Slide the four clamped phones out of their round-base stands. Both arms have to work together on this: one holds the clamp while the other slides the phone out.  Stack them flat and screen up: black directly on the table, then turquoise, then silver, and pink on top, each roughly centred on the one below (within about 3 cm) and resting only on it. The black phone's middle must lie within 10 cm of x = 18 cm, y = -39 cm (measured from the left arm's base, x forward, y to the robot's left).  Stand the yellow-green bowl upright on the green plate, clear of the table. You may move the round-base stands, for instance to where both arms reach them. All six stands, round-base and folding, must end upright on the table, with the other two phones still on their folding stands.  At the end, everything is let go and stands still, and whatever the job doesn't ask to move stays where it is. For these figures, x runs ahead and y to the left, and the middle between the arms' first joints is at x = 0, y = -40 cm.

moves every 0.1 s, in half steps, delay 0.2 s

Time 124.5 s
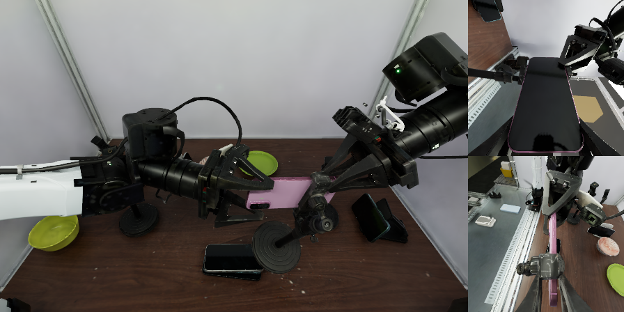C538 R532560311420559489482493598022 L509567306595511470510401497071

R531520511501514486490 L430480456503522494490
R530520513501514486490 L438482454503522494490
R530520513500514487490 L443484454505522493490
R527518512500514488490 L443486454505522493490
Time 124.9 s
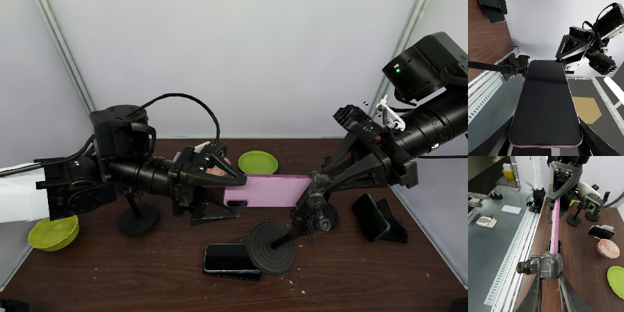C538 R531560311420558488481493598022 L501565306595511472510401498071

R525514512501512490490 L446486454505522493490
R519510510503508494490 L452486453505522493490
R496492505506500506490 L463506457503520496490
R476480502507492517490 L472528465499516503490
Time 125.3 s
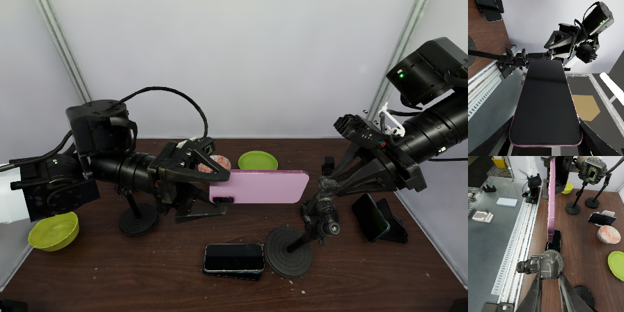C538 R537565312426567493489498599022 L495560305595508471507400496071

R471476502506490519490 L479536475497514506490
R472476504507492517490 L485530476498512505490
R475476504505492518490 L488526477498512505490
R479480503505494513490 L489526476498512505490
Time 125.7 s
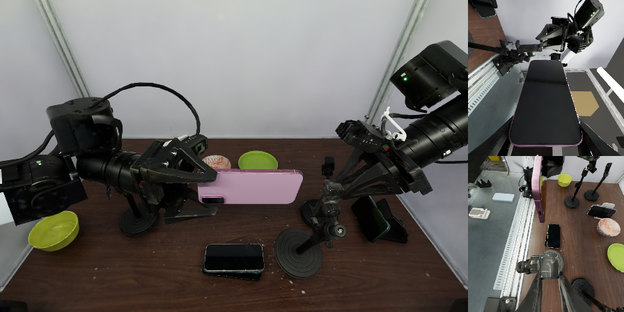C538 R539566312427569495490498600022 L492559303595506469505400495071

R482484501503494510490 L489526476498512505490
R488492500501496506490 L489526476497512504490
R496496500 L491524480499512503490
L494520485499508503490
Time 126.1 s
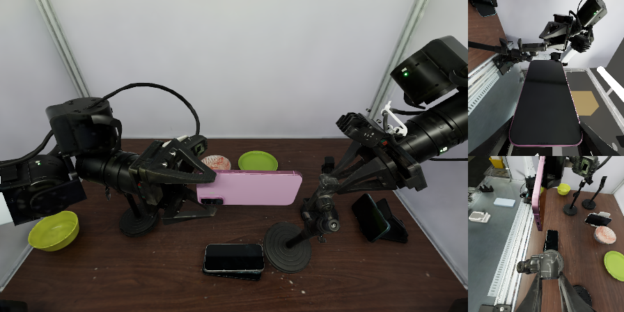C538 R536563313423564494488494599022 L491560302594506467505400495071

L498508492
R501504502 L501504497
R501502502
hold
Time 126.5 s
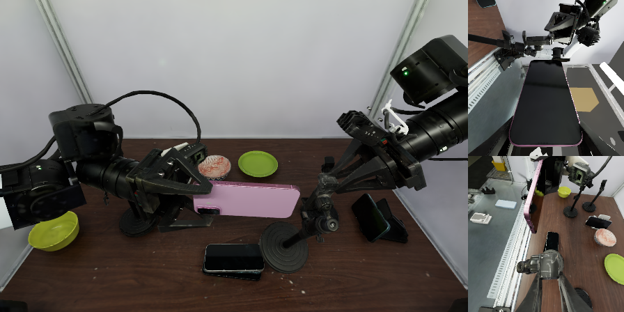C538 R536563312423563494487494599022 L490562300593507463506400495071

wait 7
L500528509516500500490
L502554517531500499490
L501580522546500500490
L503594530551500502490
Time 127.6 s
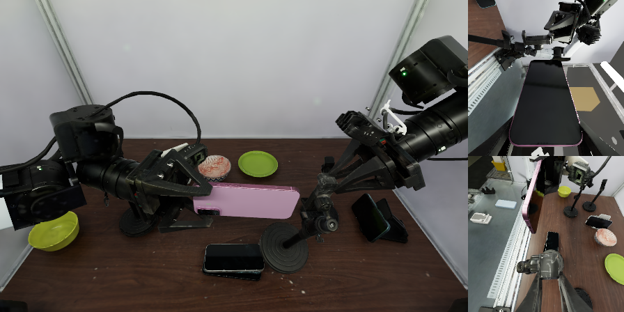C538 R536563312423563493487495599022 L490563300593508463506400492071

R519498506501504497490 L503600535556500502490
R537494509500506496490 L501598536559500500490
R556490511497510495490 L500596534561500499490
R567488509497510495490 L499592535561500499490
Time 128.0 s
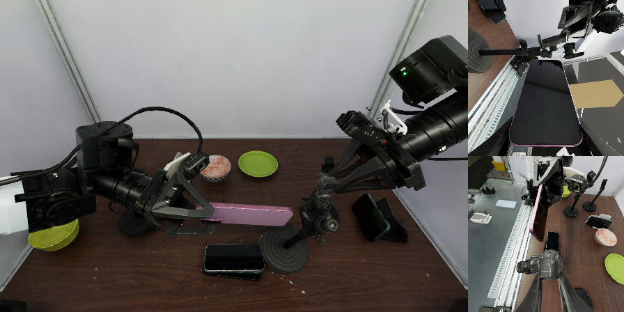C538 R536563312423563494488495599022 L490576303592517465506405470071

R569486515493514495490 L499590537561500499490
R568484520489518497490 L499588537562500501490
R553486526484522500490 L498588538562502501490
R538488527482524501490 L498586538564502500490
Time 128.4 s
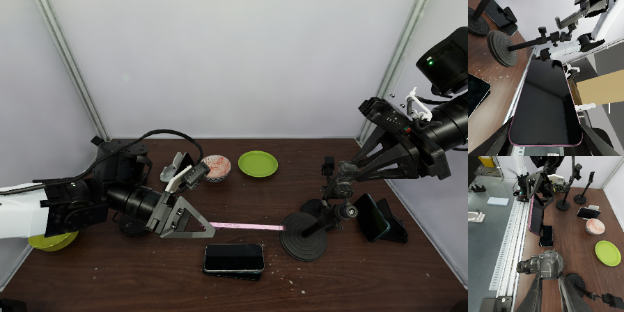C538 R546560317425566502498494600022 L489589307592526470506416446071

R523492533479524503490 L497582540564504500490
R517492541477528503490 L499580539564504497490
R515518549469524501490 L501574543566504496490
R512540548464520501490 L501572543566504496490
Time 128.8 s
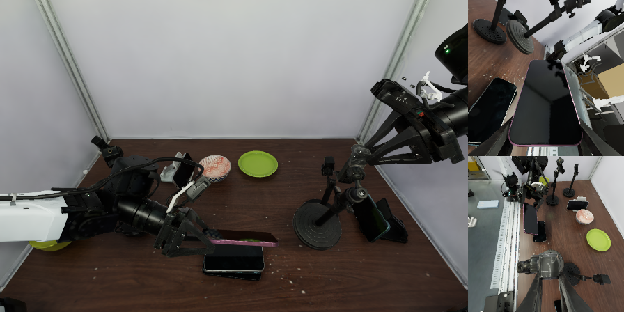C538 R552558324426567509511498599022 L488603311590536476507433426071

R499566519463512499490 L501566543566504496490
R489580488466506500490 L501560543564504497490
R486566469473502501490 L503540535552504495490
R483562464481504503490 L503540535550504496490
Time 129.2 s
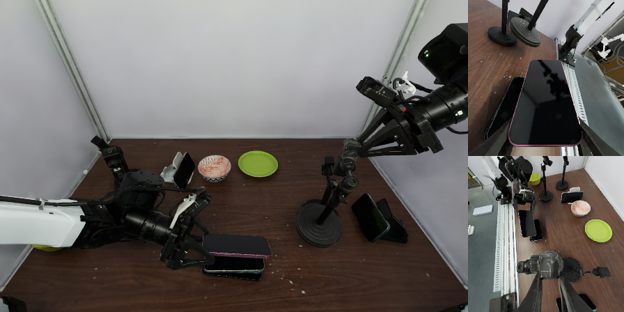C538 R554563332428569508520509598022 L487616314589543484506456410071

R480552468489506506490 L502538533550504496490
R484544475494506506490 L503534530543502495490
R490540482493506504490 L503536526539502497490
R495536491493506504490 L503530523534502495490
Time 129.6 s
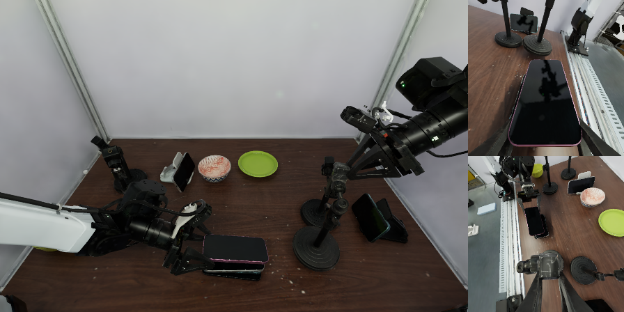C538 R551574329429570502520517596022 L486623317588547491503476403071

R498538492495504503490 L505528522531502494490
R500528487495504503490 L506520515525502496490
R500522484495504503490 L507514512518500495490
R500520484495502503490 L508508511512500493490
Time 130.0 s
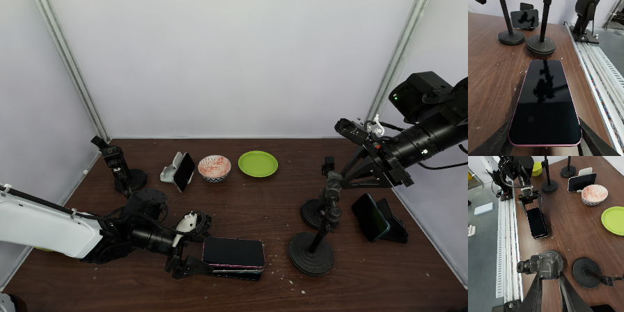C538 R550580329428570503521518596022 L486630319587549497502490401071

R501522481492502502490 L507508510508500493490
R501524481491502500490 L507514508504500495490
R501526481491502500490 L507514505504500495490
R501526481492502502490 L506514503504500495490
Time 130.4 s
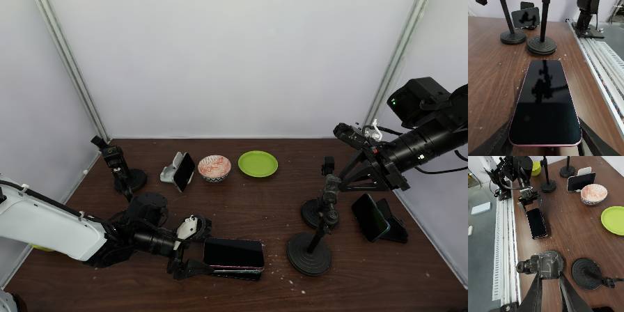C538 R550582330428569504521517596022 L486632320588548499502495400071

R501524481492502502490 L506508503504500495490
R502524483491500500490 L505504504
R503524485490500499490 L502502504
R503524485489500497490 L502502504
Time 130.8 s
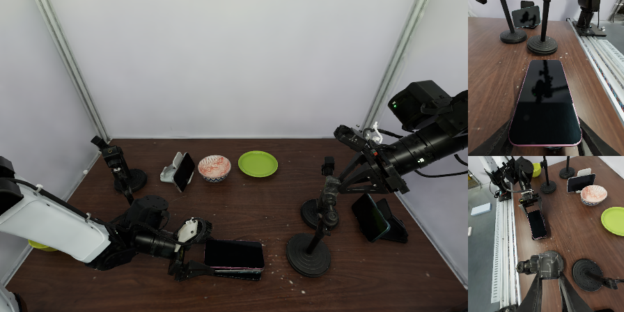C538 R550582329427568505522516596022 L486634321588547500502496400071

R503524485489500497490
R503524485489500497490
R503524485489500497490
R506524485489502497490
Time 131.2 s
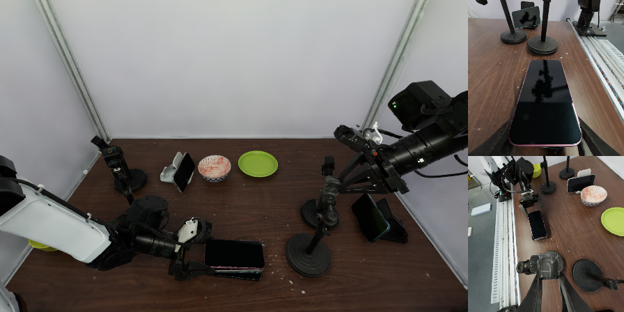C538 R550582329426567505521516596022 L486634321588547500502497400071

R508522485489502492490
R508522486488502491490
R510522490488502491490
R509520491490502490490
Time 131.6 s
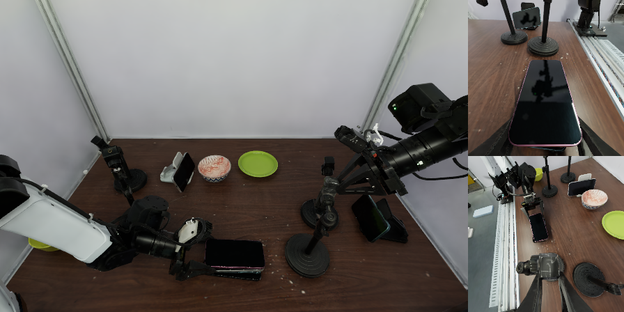C538 R549582329424565505520516597022 L486634321588547501502497400071

R509520491491502491490
R509520491491502491490
R509520491491502491490
R509518491491502491490
R509518491491502491490
R509518491491502491490
R509518491491502491490
R509518491491502491490
R509518491492502493490
R509518491492502493490
R507516492492500493490
R507516492492500493490
R507516492492500493490
R507516492492500493490
R507516492492500493533 L499500498498500501516
R507516492492500493533 L499500498500500500516
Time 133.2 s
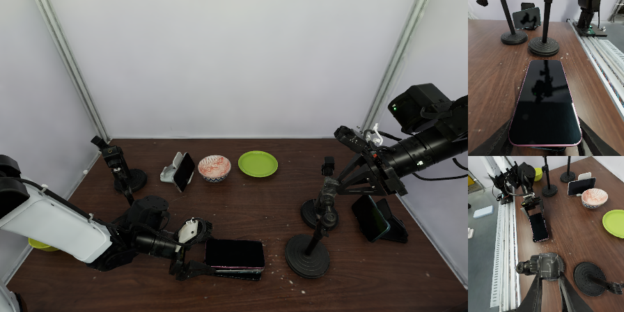C538 R549583329424565505521517596022 L486634321589547501502497400071

R507514492493500495529 L499500498498500501515
R497484506509500504500
R491468521519500510500 L499504498
R489468522520498512500 L498504496
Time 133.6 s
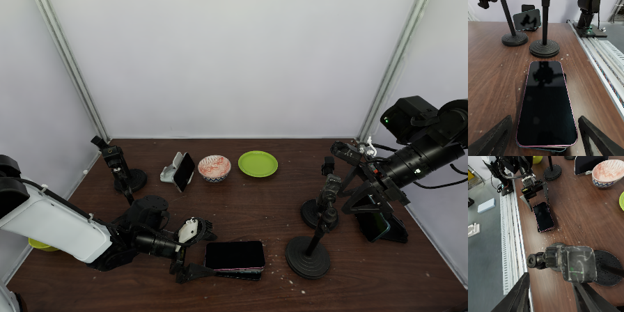C538 R552589324431572496523527593053 L487634321589546501502498400085

R489468522520498512500 L498504496
R504458520519498510500 L488476500
R518448517515500510500 L481446499
R524452510511498508500 L479432500
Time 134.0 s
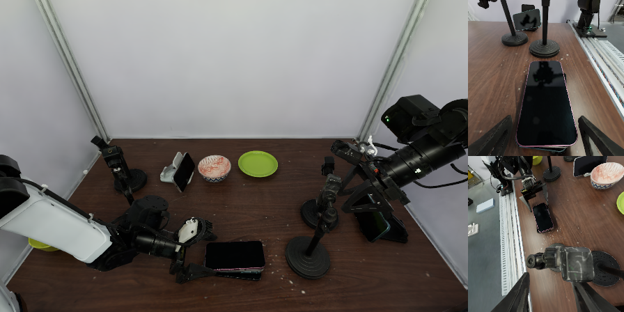C538 R551588325430571498523525594053 L487634321589546501502497400085

R533458498 L470420503502498504500
R537462489496496502500 L462428505500494509500
R532470487494496501500 L466448505500494512500
R520488487490496503500 L449460503502492520460
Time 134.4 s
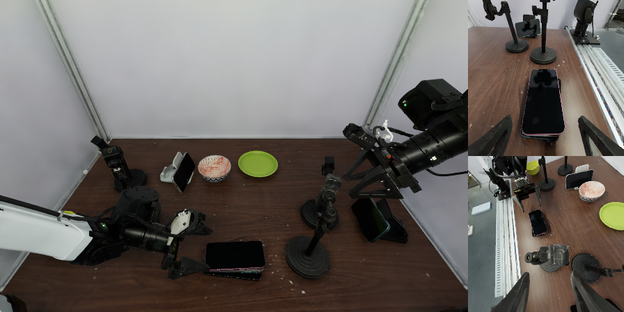C538 R555580328428569506524517596053 L483624320589546501503497400085

R508504485488494502500 L431478503502486529460
R502508487488494502500 L435492506502486529462
R501508493490496503500 L426494506505484529487
R501506497490498503500 L420502507504484532492
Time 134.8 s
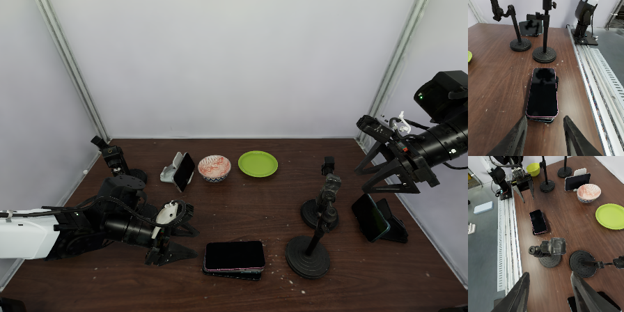C538 R558577327428569506523516596053 L476617319586551504507496400045

R499504498493500504500 L425504509505484529500
R500504500492500502500 L419502505507484530500
L412502502506486531500
L421504505506486528500
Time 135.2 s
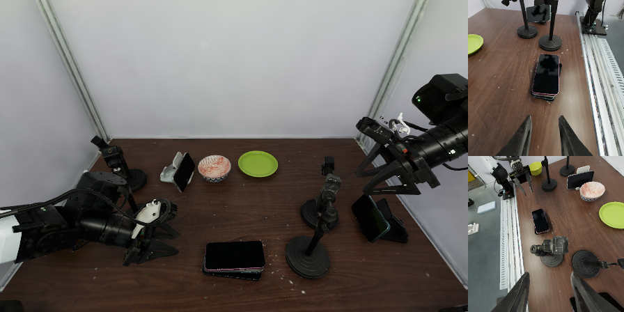C538 R558577327428569503522519596053 L465616318579560510515497401035

L413502504506486531500
L410504499506486533500
L419504501505488529500
L412504502506488531500
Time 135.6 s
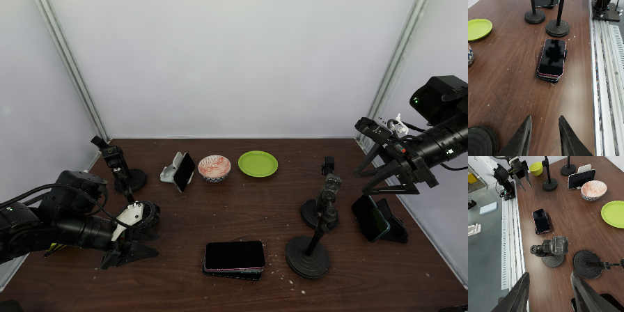C538 R558578327427569502521521595053 L454616318571568516522500403035

L408506502504488532500
L416504505505490529500
L413502504506490531500
L409502504504492532500
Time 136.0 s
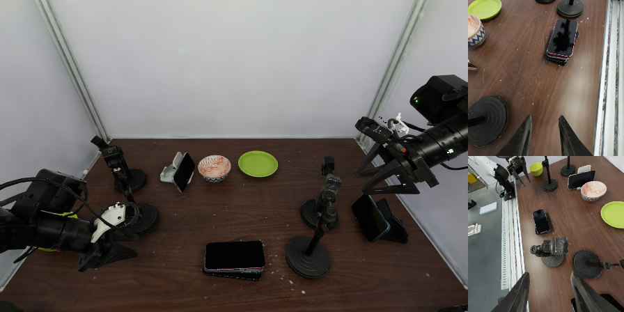C538 R558577327427568502521520596053 L441617318561576523531504405035

L419500505503492530500
L413500507504492532500
L412502505502494533500
L417500506503494530500
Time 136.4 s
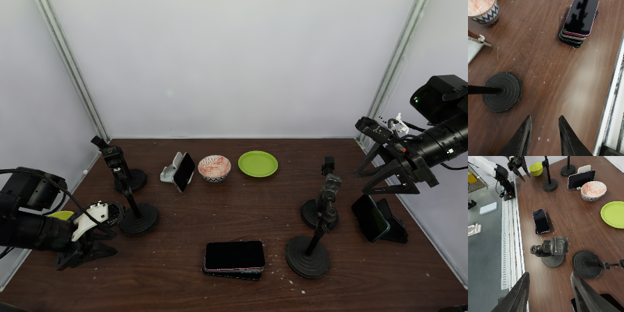C538 R558577327427568502521520596053 L429617320551582528538508408035

L413500507501494531500
L413500507501496531500
L417498506500496530500
L413502508500496530500
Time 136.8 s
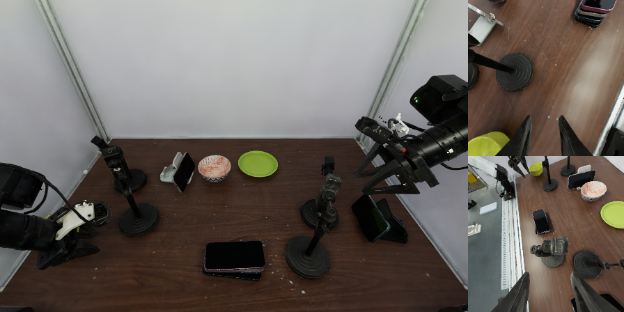C538 R558577327427568502521520596053 L417618321539586533544514411035

L411504508499496532500
L406506508499494532500
L428500505497498529500
L438500504497502524500
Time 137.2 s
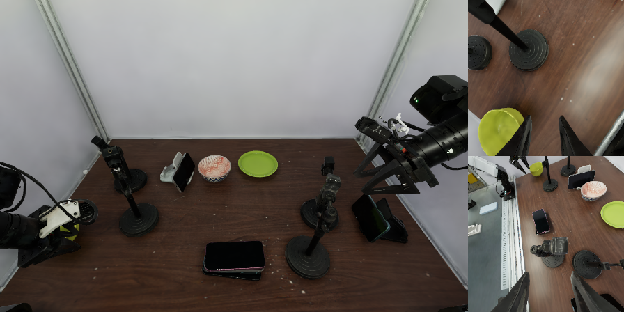C538 R558577327427568502521520596053 L405619323527589536549519415035

L446500505498502522500
L444502505497498520500
L449500507499500519500
L455498509500500516500
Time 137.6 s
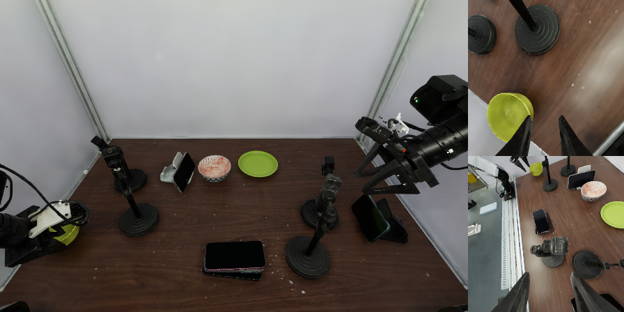C538 R558577327427568502521520596053 L397620323518592535550523416035

L459496509501502515500
L462496509501502515500
L466494509501502515500
L466496509499500514500
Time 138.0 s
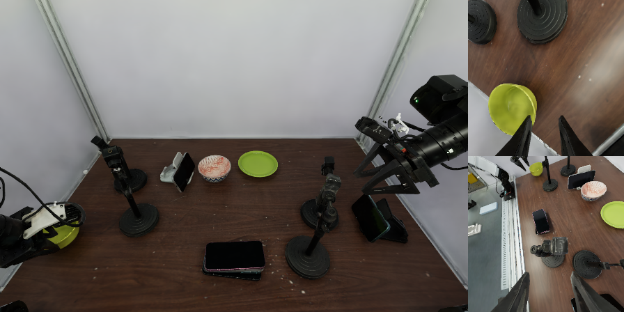C538 R558577327427568502521520596053 L392621324514593535551524417035

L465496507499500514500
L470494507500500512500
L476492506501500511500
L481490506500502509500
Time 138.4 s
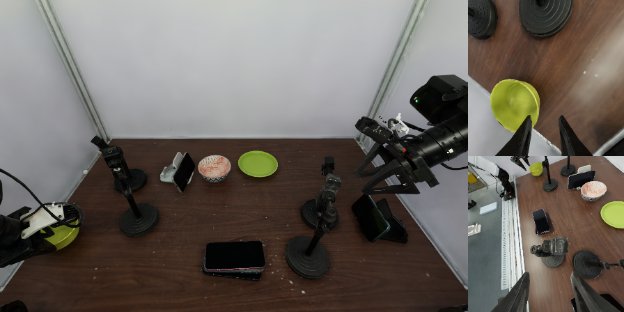C538 R558577327427568502521520596053 L389622324511593535551525417035

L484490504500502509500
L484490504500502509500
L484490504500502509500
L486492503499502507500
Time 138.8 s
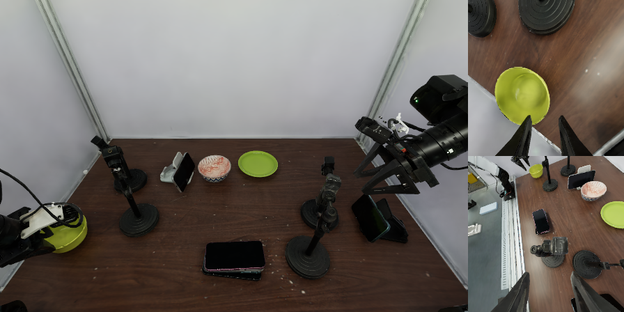C538 R558577327427568502521520596053 L389622324510593534550525417035

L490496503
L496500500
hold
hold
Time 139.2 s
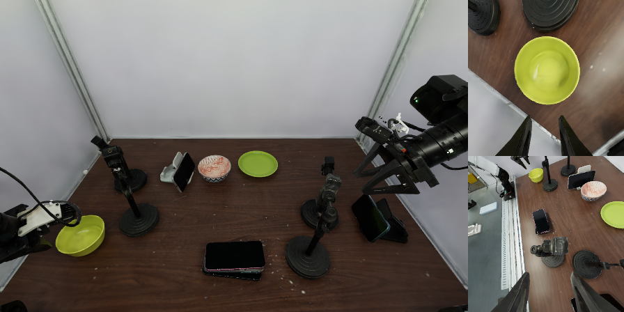C538 R558577327427568502521520596053 L387621325507594535549527417035

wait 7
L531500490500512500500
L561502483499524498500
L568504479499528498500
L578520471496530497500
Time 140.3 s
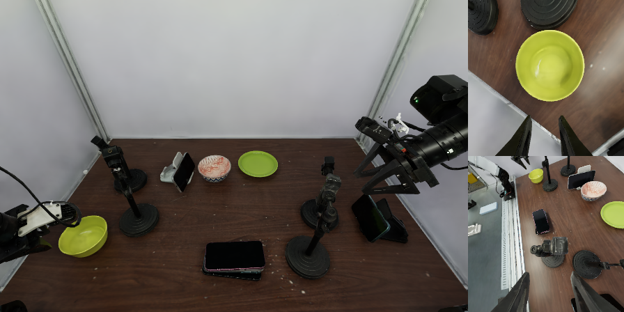C538 R558577327427568502521520596053 L388621325508594534546527416035

L578540467492530498500
L567546468489524497500
L540546478492512498500
L512542493495498498500
